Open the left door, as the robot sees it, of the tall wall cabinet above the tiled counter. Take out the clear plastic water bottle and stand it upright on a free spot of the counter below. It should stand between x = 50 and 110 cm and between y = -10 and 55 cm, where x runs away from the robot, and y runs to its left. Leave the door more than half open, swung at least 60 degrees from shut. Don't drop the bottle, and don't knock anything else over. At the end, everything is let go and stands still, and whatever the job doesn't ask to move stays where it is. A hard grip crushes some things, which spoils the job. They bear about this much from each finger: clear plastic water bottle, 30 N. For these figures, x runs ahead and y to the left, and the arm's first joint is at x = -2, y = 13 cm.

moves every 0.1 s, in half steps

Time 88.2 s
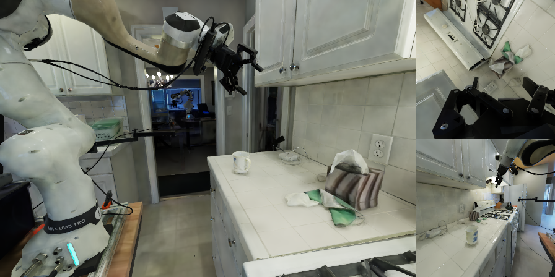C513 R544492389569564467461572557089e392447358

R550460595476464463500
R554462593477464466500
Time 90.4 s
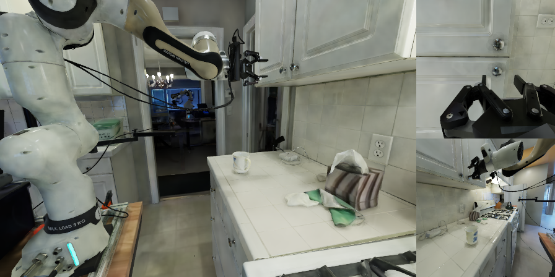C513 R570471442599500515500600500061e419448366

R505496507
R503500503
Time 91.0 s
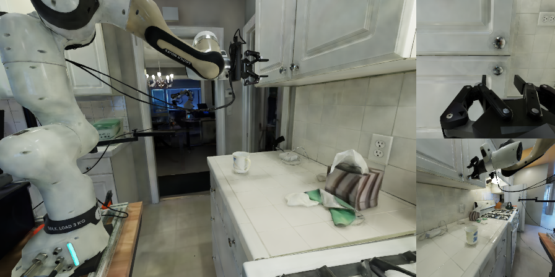C513 R571471443599500516500600500061e420448367

hold
R517502505
R533504511
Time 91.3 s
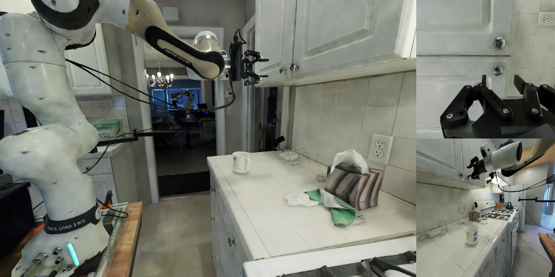C513 R571471442599500516500600500061e420448367

R558506519
R578510526
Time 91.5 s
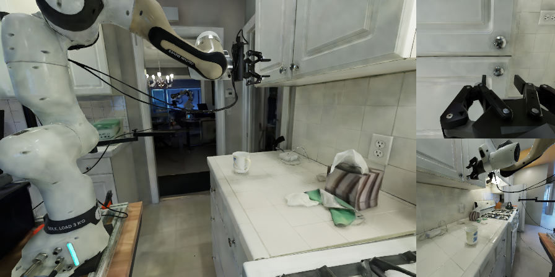C513 R574471443599500516500600501061e423449367

R588510530
R591510530
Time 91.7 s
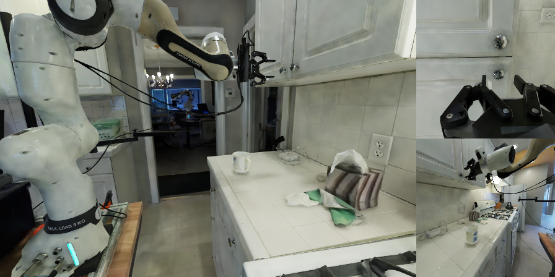C513 R580472445599500516499600502061e429451367

R581506526
R568502523
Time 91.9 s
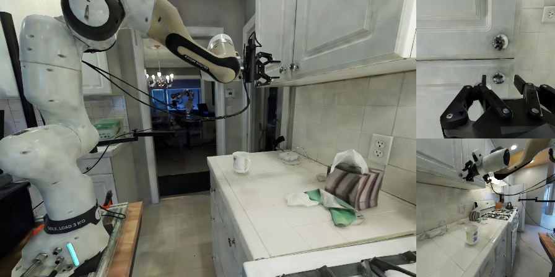C513 R586473445599501516499600502061e435453368

R544500520496500499460
R524498518496500499460
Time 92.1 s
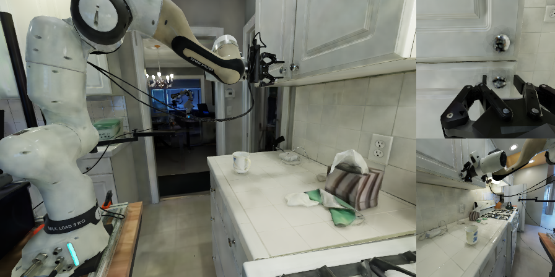C513 R589473446599500515499600502054e438455368

R510498516496500499461
R502498515496500499470
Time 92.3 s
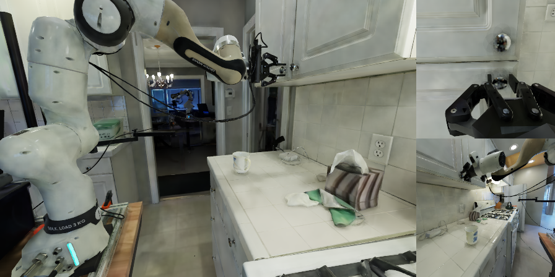C513 R590473446599500516499600503041e439455369

R499498513494500500480
R501500511494500500489
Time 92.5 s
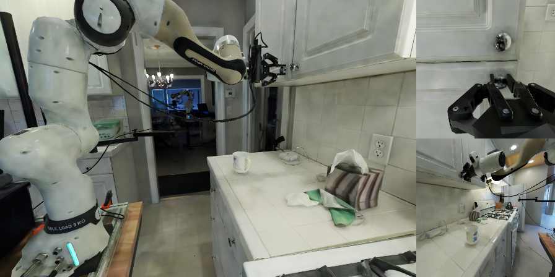C513 R590473446599500516499600503031e439455369

R488500511494502500489
R476500509494502500489
R454500507494504500490
R430500507494508500490
R401500509494510500490
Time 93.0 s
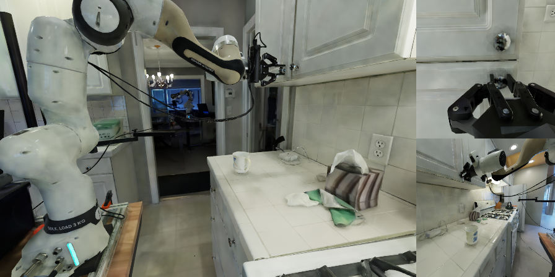C513 R588473446599500515499600502031e437454369

R379500511496512499490
R380500512496510499490
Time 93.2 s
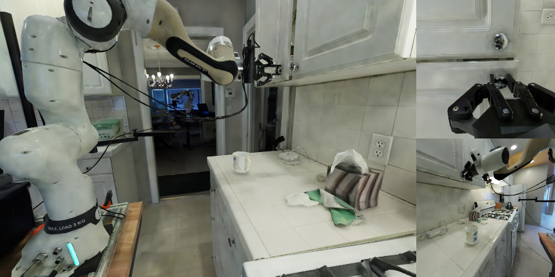C513 R583473446599501512499600502031e433452368

R371498520496510499490
R367498527496510499490
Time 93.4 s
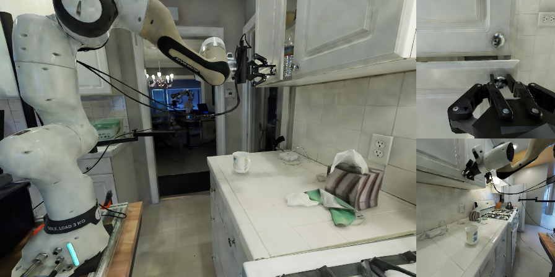C513 R577473446600501509499600502031e427450368

R364498530496512499490
R362498538496512499490
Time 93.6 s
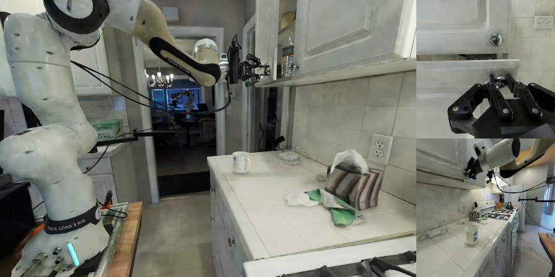C513 R570473446600501506499600502031e422449368

R360498544496510499490
R363498550496508499490
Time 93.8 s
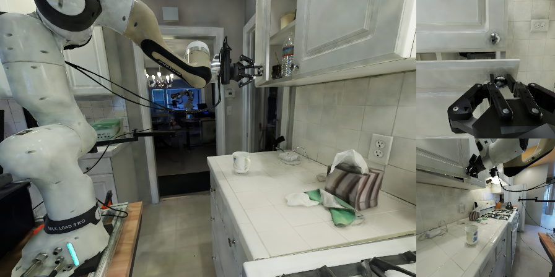C513 R563473448600501502499600502031e416448368

R366498558496508499490
R368498565496508499490
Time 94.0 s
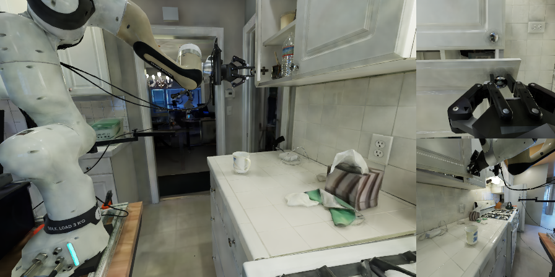C513 R557473449600501500499600502031e413447368

R374498567496506499490
R379496574497506500490
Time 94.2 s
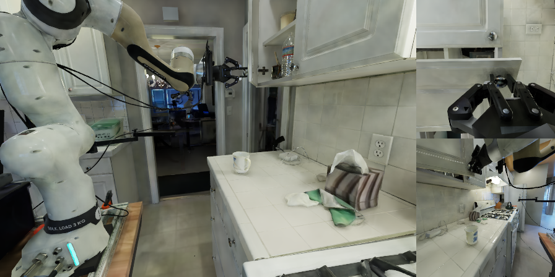C513 R548473453600500496500600501031e408447369

R385496580497504500490
R392496581497504500490
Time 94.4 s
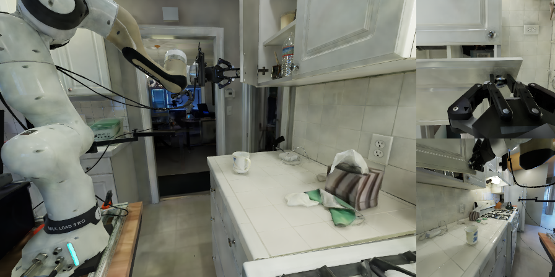C513 R540473457600500493500600502031e406447369

R399496584497504500490
R408496587497506500490
